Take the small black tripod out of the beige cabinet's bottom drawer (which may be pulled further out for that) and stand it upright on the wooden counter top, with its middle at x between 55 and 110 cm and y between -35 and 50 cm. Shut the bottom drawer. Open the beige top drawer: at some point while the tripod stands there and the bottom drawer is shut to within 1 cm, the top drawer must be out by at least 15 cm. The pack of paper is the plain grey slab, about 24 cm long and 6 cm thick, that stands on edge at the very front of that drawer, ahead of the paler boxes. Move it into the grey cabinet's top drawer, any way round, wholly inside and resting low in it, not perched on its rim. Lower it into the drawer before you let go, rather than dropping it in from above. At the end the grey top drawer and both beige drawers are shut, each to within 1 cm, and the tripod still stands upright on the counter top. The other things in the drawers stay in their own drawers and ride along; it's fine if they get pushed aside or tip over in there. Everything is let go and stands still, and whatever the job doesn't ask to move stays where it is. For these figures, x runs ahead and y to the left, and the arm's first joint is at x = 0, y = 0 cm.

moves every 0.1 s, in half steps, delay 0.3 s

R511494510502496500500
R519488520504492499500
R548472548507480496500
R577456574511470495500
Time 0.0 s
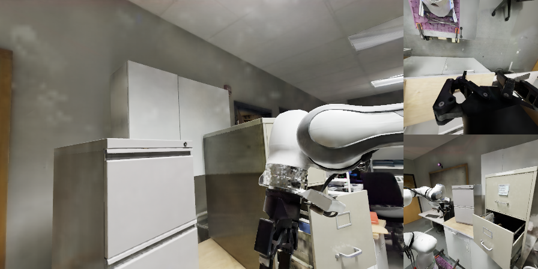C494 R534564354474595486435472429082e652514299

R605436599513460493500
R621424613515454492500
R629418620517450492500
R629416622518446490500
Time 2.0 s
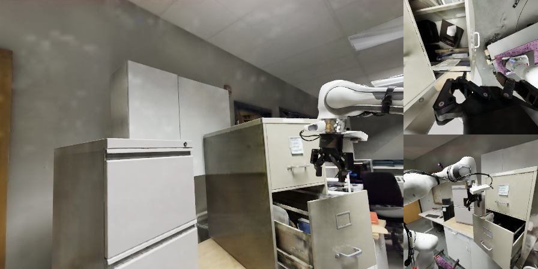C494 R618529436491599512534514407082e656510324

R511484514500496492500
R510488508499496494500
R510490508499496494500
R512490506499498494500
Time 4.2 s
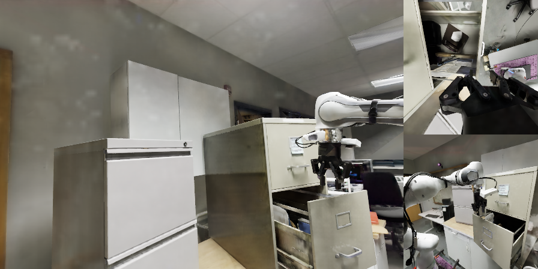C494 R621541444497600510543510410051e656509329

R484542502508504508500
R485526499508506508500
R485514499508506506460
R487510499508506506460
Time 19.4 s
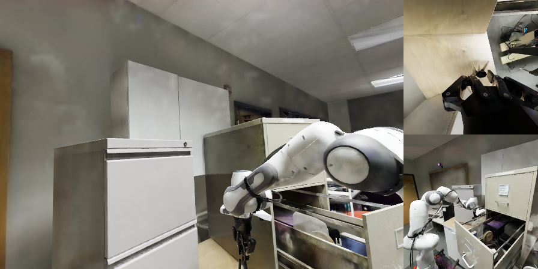C494 R537607464497599514538514409035e589504353

R481500507497494505490
R481500507495494505490
R481500505495494503490
R483500506497496503490
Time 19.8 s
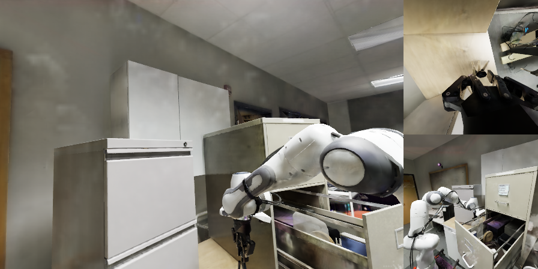C494 R537608464497599514538514409035e587505353

R489500505
R494500499
hold
R503500495
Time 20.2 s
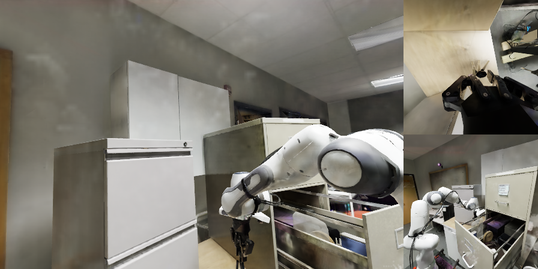C494 R534608466494599513540515409035e587505354

R503500495
R503500495
R503500495
R503500495
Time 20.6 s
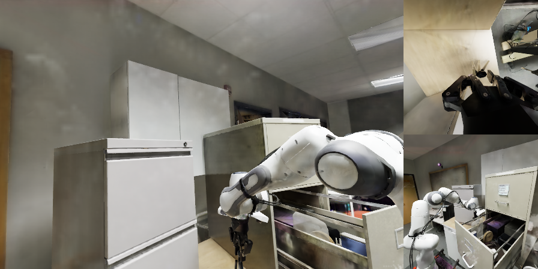C494 R534608466494599513540514409035e586506354

R503500495
R501500496
R501500496
R501500496
R501500496
R501500496
R501500496
R501500496
R501500496
R501500496
R501500496500500500527
R501500496500500500527
R501500498500500500527
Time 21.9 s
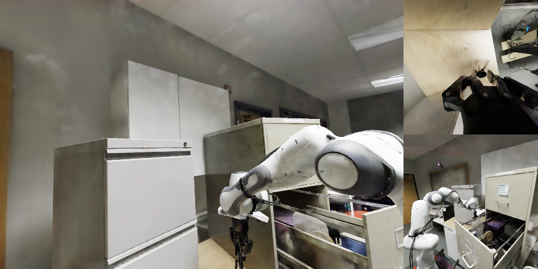C494 R534608466495599512540513409035e586506354

R500500500500500500519
R500498502502500500511
hold
hold
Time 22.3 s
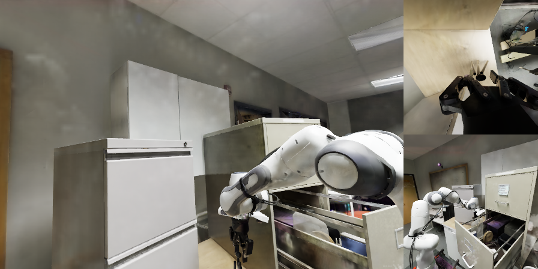C494 R534608465495599511540512409059e586506354

hold
hold
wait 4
R500486500
R501470498
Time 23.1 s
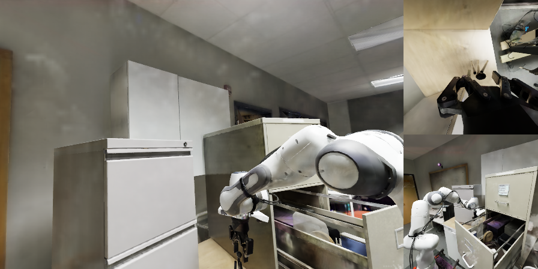C494 R534608465495599511540512409062e586505354

R506434488
R511402479
R531390450500502502489
R552390424501502504489
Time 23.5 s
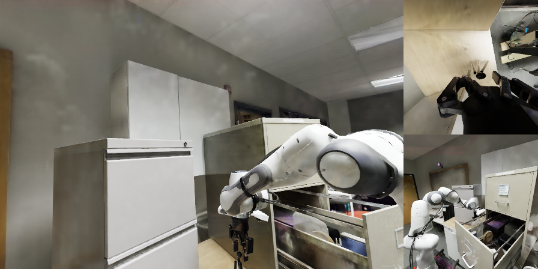C494 R534605465495599513541514410062e589504353

R575402390503502505478
R592418359502502508486
R598424339502502510473
R600426329505500511482
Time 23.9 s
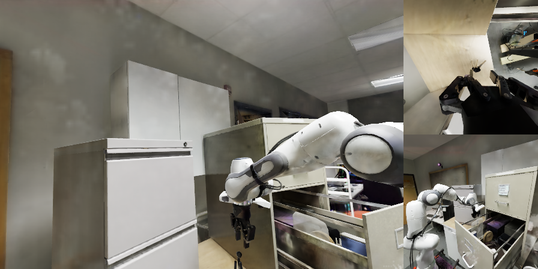C494 R540589460497598517541517410049e604501347

R604424332507500511471
R610426337507500511478
R617432341508500508478
R621438349508502508487
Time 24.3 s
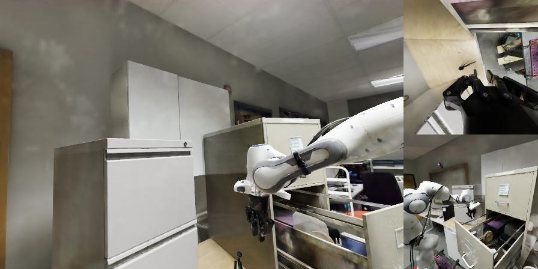C494 R553578439495598520541521411022e632501334

R626446353508502508494
R629450359508502508500
R634456362508502506500
R635458366510500506500
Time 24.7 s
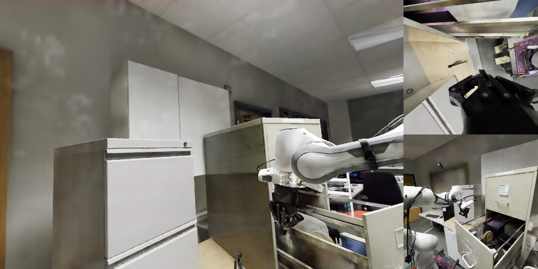C494 R569566418491597524540526412000e657513315

R635460368510498506500
R633460368510496508500
R630464381508496508500
R623468395506494509500
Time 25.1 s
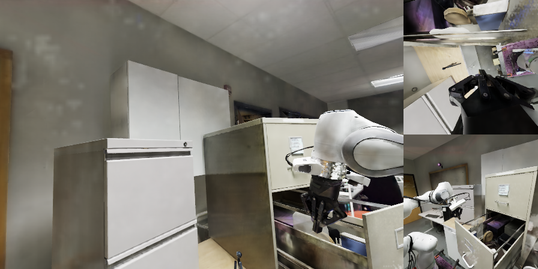C494 R589558399490595529537531413000e672534297

R617484438504492507500
R613496476501492506500e485574446
R607506518499492502500e478530460
R603512546496492501500
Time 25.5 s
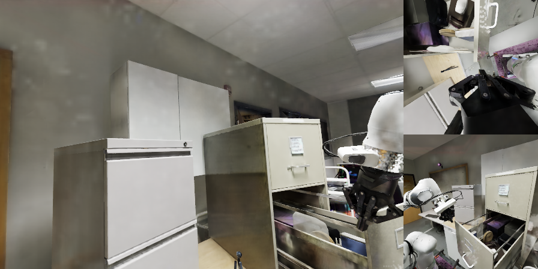C494 R609553385487593535535538414000e677556285

R569512556493494497500
R532506558494492499500e481442496
R502498553494492499500e477430497
R492494547493494497500
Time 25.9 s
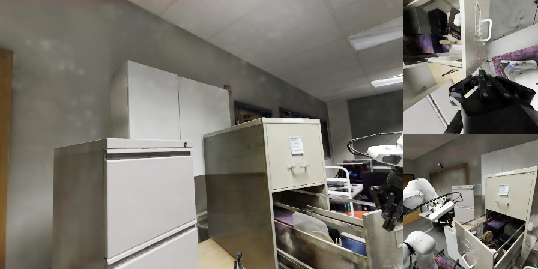C494 R624555388486592537535540415000e676565280

R494494543493496496500
R495492540493496496500
R495492542495496497500e468422493
R496492544e466424494
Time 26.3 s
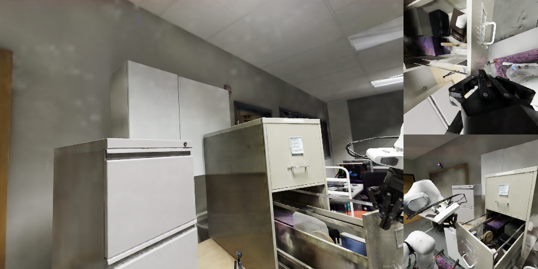C494 R623556393484592537536540416000e675562280

R485490561500496502500
R474488580506496507500
R454488618515496511500
R439488650522496513500
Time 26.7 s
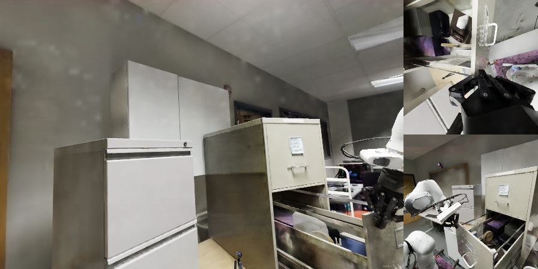C494 R623556395486592536536539415000e674557280

R424486684530496515500
R414486705535496517500
R409484716537498516500
R407484719537500518500e496370616
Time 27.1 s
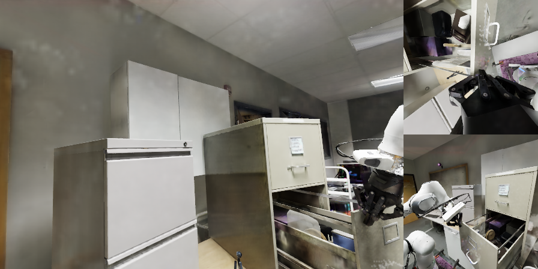C494 R618556407482589542535546419000e673552282

R409482716537500516500
R410482712537500516500
R409480710537500516500
R411480708535500517500
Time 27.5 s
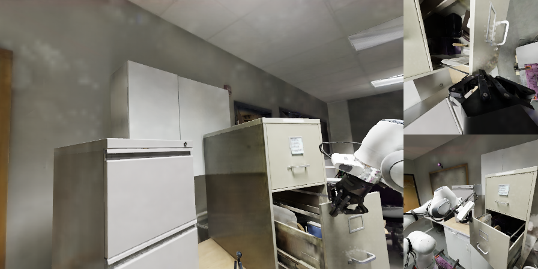C494 R607556432474578558531563429000e675542293

R417478690530500514500
R426478674527502508500
R438480648519502504500
R450482627512504499500
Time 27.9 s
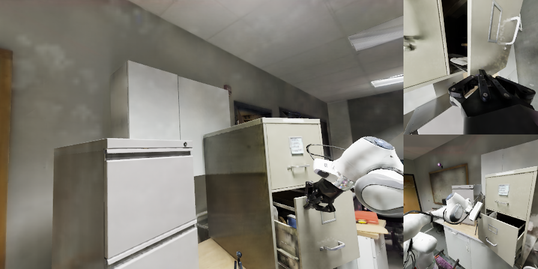C494 R597556456467564570525577441000e672528307

R461484608507504496500
R469484596505504497500
R476484582503504497500
R480484572
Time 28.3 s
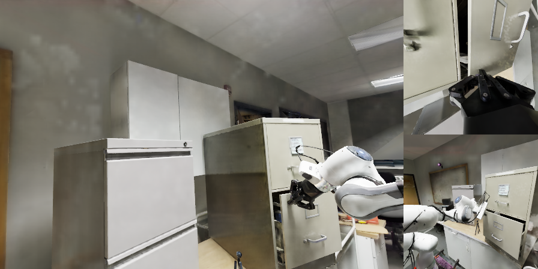C494 R590556470465558573523581446000e666517321

R483484568
R484484563
R484484561
R485484561
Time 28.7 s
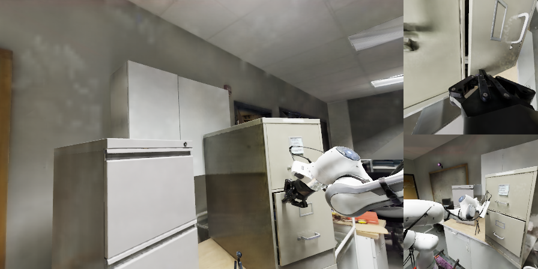C494 R587556475465558573524581447000e662514327

R486484555
R489484550
R492484545
R493484541
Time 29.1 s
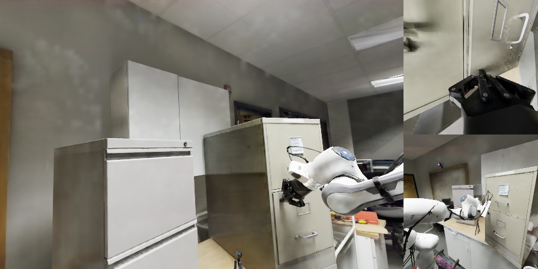C494 R586556478465558573524581447000e661513330

R493484541
R493484541
R493484541
R493484541
R501482529
R508480517
R529472485
R551464453
R574454440505504503514
R591452433507504503505
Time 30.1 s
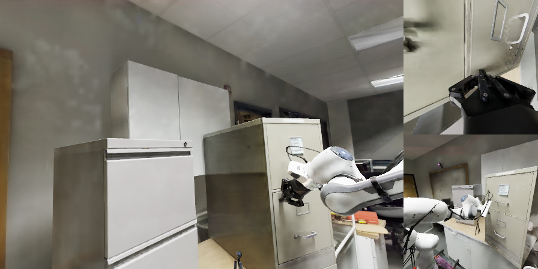C494 R586555478466558574524582447000e661513329

R603430457514500507516
R607414481520500508508
R612396507527498510526
R616386522531498511517
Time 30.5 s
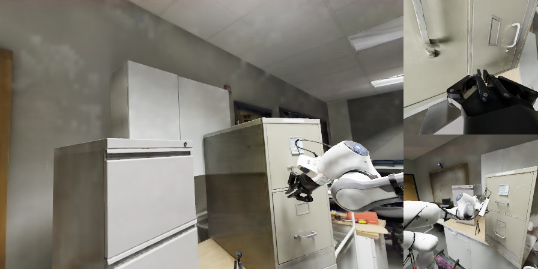C494 R596546471466553578520585451008e667519319

R614386539531498511529
R606390549531498511523
R575418565527498508519
R545442578520498508510
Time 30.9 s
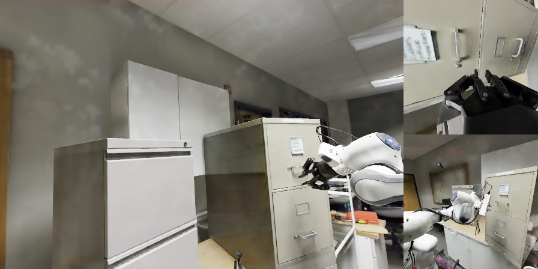C494 R612529471463538585514593465033e674528313

R513476589513498501500
R492498598508500498500
R487508595505502495500
R490510589502504491500
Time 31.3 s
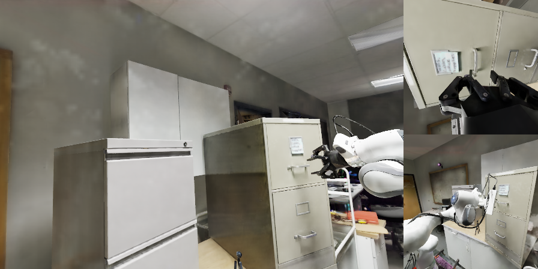C494 R620519477460525588507597476052e679533318

R502502569502506491500
R512496551502508491500
R521494536502508491460
R523494529501508494460
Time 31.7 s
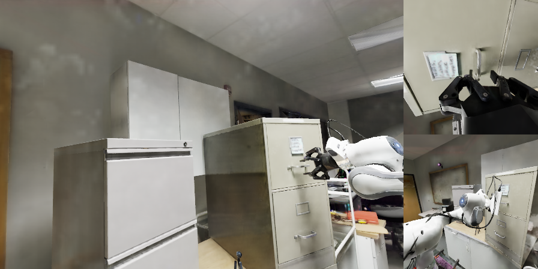C494 R615521486457524587507597477052e679532326

R523496528501508494460
R521498528501508494460
R516498525501506494469
R508500519501504496477
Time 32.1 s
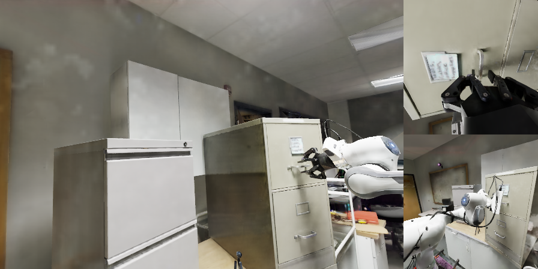C494 R616520487458523588508597478031e678530328

R501500512500502498487
R501506506500502498489e492490502
R501506506500502498489
R501506506500502498489
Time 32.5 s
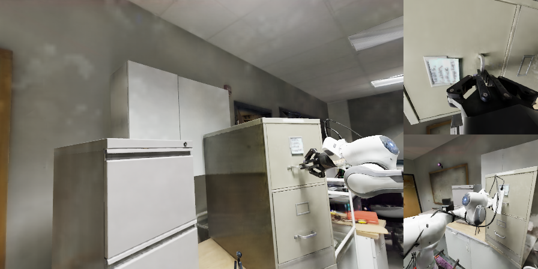C494 R618520489460524589509597478011e677528329

R501506506
R501506506
R501506506
R501506506
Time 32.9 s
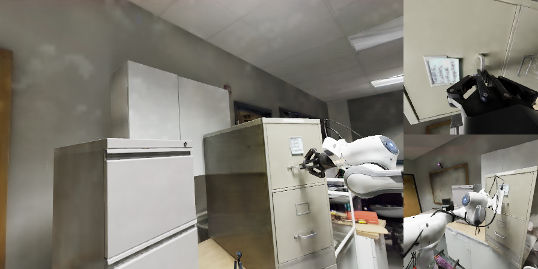C494 R618520489460523589509597479011e677528328

R506506492
R512506481
R527506447496500499490
R541506412
R561506367493500497490
R579506328493500497490
R593506300493498497490
R599506284
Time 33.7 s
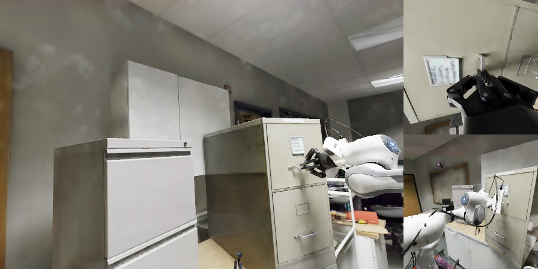C494 R619520486461525589510597477011e677530323

R602506279496496501490
R602506279496496501490
R603506281e470682320
R601506283498498499490e448670329
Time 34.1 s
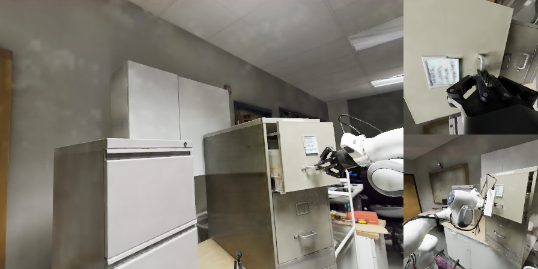C494 R628520465462529588512596473011e680542305

R595506299
R590506313497500497490
R576506349e425596392
R561506381e428564412
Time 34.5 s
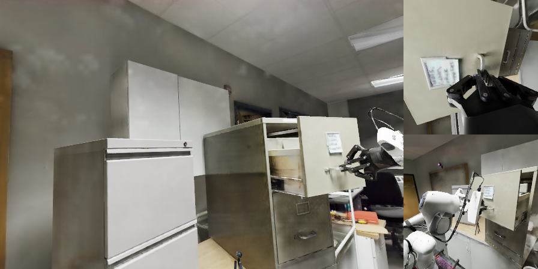C494 R639520440461531587511595471011e678560285

R544506418
R534506445
R526506461499502494534
R523506468499502494534
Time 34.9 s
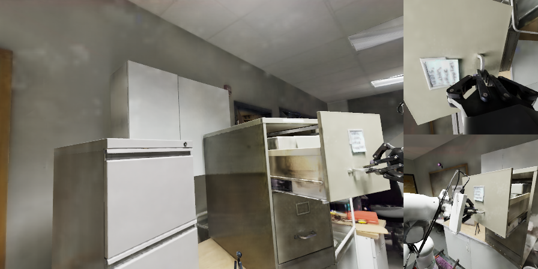C494 R645520425460531586511595471011e671569273

R524506470499502494533
R510510471499498494525
R493508477499496496516
R482504484501494498508
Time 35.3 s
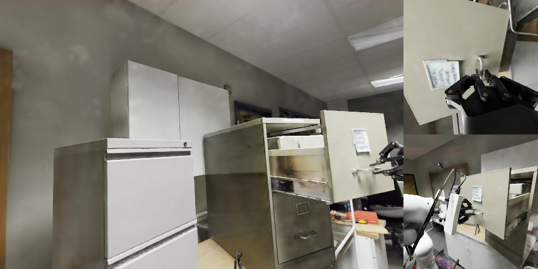C494 R649520423463532587510595470029e668570270

R479498489502494500500
R480498494
R485498497
R492498500
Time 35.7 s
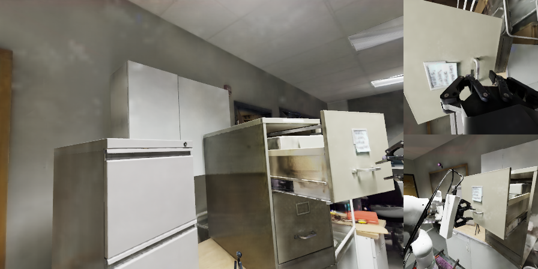C494 R650521420463533587513594470045e666571268

R496498501
hold
hold
hold
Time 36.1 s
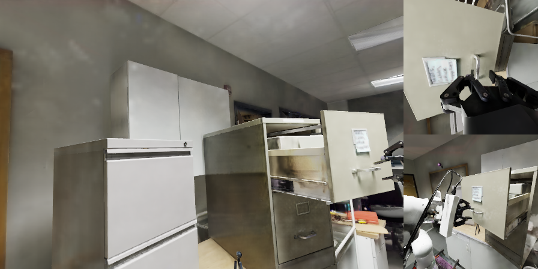C494 R649521420462533586513595470045e666572268

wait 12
R502494489
R503486479
R481482461500496500505e465490471
R459482446498492499505e453490464
R416490431495488495513
R383498423494486493509
R354502419496482491517e443512458
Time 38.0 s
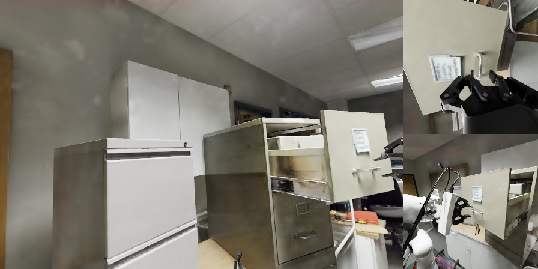C494 R646516416458530586511595473051e665572267

R339504418496480493510e448518463
R335506426495482495518
R333508436494482493510
R329510454495484495512
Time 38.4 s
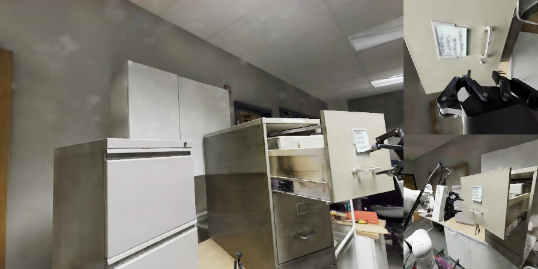C494 R626512405451531581516595473070e660572263

R324506467493484497500e496466501
R320502487494484499500e505436513
R319498507494486501500
R318496530494490499500
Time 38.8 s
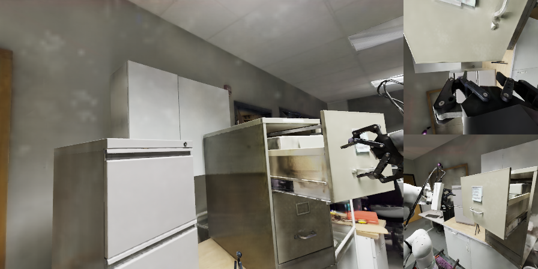C494 R600511396444534575522594475082e658570262

R315496543491490498500
R311496552491490498500
R310494557489490498500
R310490557489490498500
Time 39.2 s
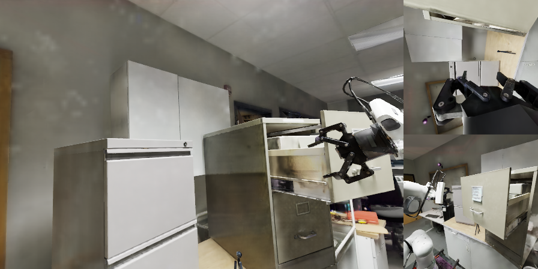C494 R573508394437533571524594477082e659560266

R308486557489490498500
R306484560491490498500
R303484561491492498500
R301484563491492498500
